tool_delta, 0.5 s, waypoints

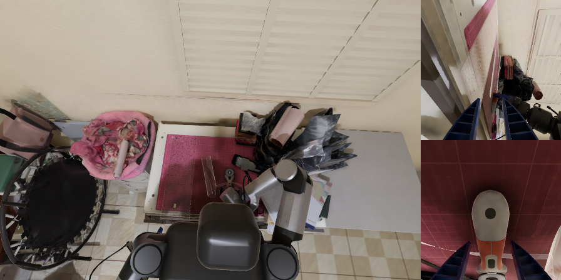R 117 1154 239, 2 92 38, -100 0 4, 49. L -230 1123 24, 37 14 92, 5 -99 13, 27. Camera 1173, 1 91 42, 100 -1 0

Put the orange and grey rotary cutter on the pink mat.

R472485433500514500501 L500500500500500500501
